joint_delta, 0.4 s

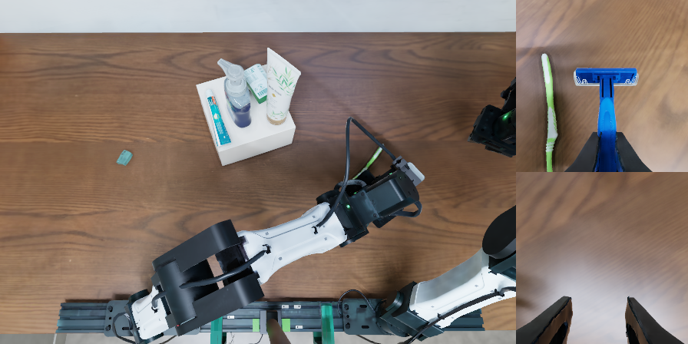R joints -30 111 96 -64 -1 -1, 359 -455 132, 16 -8 -98, -48 -88 0, 31. L joints -66 119 84 -8 -9 -9, 260 -245 102, 45 -58 -68, -79 -61 1, 10. Camera 65 33 788, 32 0 -95, 0 -100 0

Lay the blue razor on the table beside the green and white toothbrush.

R500500500500500500501 L505634695422490493493
